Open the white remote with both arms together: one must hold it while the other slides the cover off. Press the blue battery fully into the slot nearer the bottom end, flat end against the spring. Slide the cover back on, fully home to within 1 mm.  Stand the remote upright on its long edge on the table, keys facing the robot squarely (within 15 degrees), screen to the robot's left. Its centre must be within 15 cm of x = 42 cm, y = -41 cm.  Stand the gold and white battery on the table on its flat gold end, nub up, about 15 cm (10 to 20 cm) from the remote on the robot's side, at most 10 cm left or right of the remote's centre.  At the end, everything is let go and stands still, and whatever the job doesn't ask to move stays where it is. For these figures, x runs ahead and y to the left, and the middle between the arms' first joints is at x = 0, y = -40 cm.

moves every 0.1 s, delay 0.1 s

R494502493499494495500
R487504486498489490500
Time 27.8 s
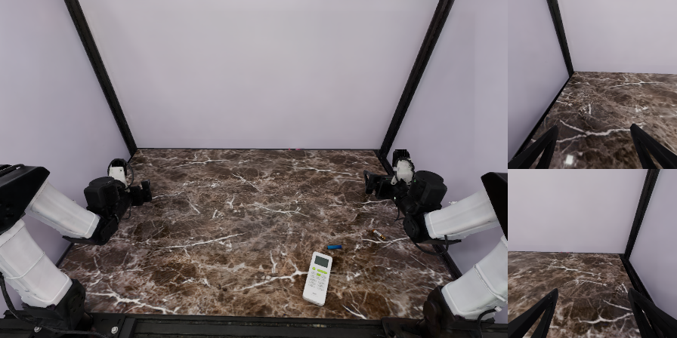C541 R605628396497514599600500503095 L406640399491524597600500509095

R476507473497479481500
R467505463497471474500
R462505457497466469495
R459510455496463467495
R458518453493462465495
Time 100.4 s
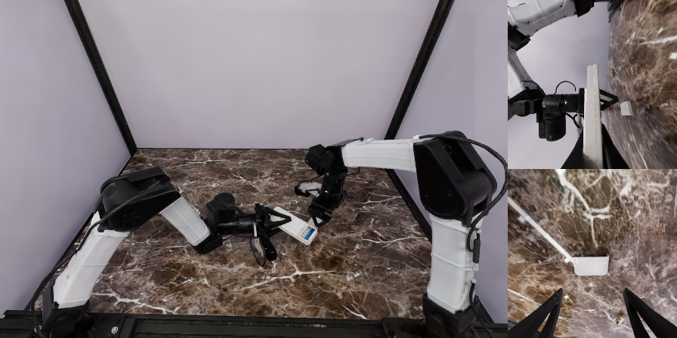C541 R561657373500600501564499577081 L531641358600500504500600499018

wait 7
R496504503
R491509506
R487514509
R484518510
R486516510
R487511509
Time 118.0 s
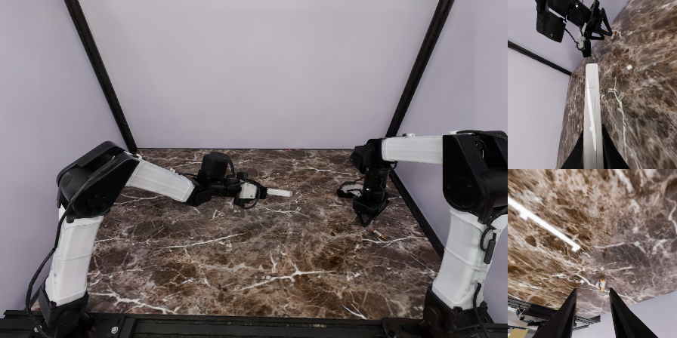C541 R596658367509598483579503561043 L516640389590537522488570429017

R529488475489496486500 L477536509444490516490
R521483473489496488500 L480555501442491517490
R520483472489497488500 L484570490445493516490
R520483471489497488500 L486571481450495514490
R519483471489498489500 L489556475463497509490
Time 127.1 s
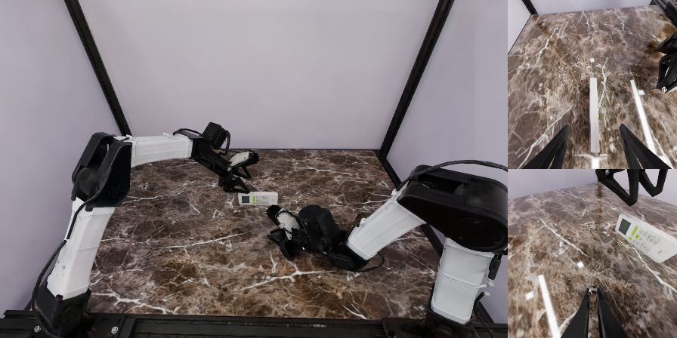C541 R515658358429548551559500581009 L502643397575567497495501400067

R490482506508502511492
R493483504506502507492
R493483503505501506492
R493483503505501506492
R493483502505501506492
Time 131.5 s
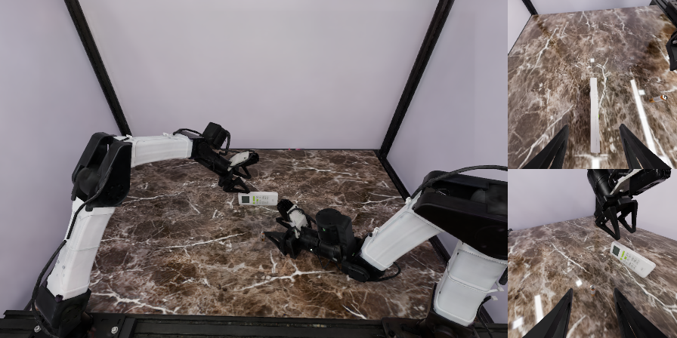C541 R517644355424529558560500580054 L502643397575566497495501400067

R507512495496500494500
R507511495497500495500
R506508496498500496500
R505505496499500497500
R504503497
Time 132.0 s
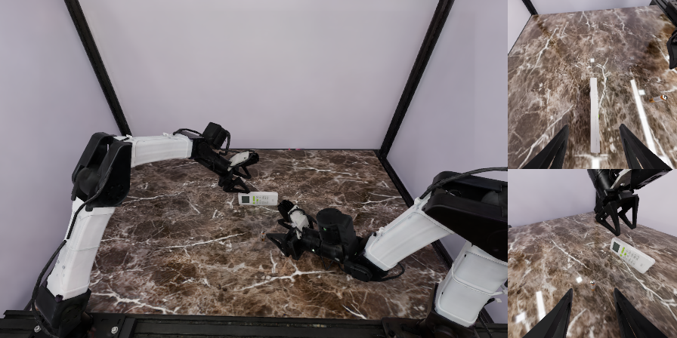C541 R519646354425533557560500580054 L502643397575566497495501400067

R502499498
R501498500
hold
hold
hold
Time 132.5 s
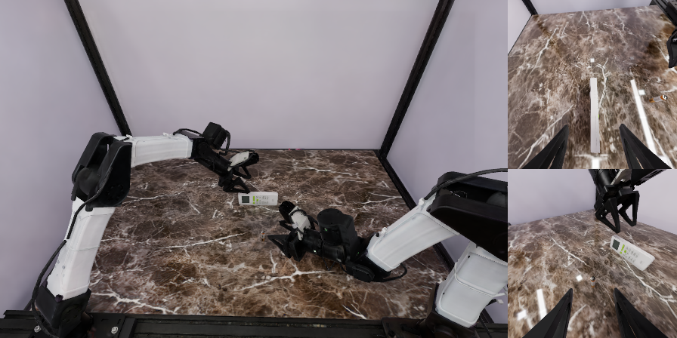C541 R519646353425535557560500580054 L502643397575566497495501400067

hold
hold
hold
hold
hold
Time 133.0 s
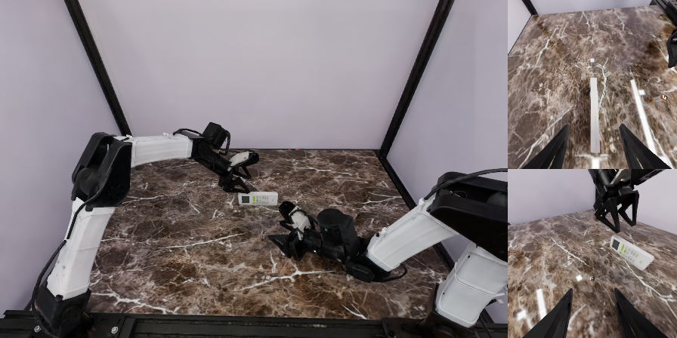C541 R520646354425535557560500580054 L502643397575566497495501400067

hold
hold
hold
hold
hold
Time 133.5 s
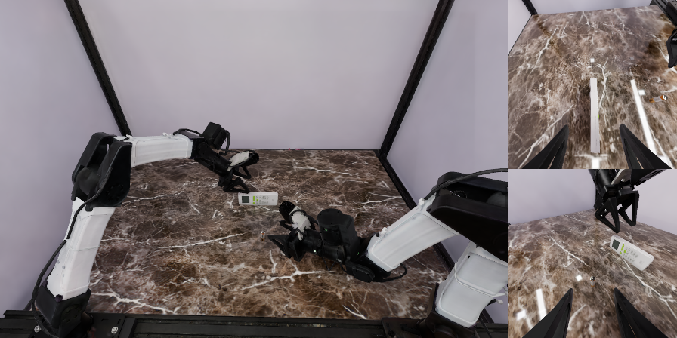C541 R520646354425535557560499580054 L502643397575566497495501400067

done
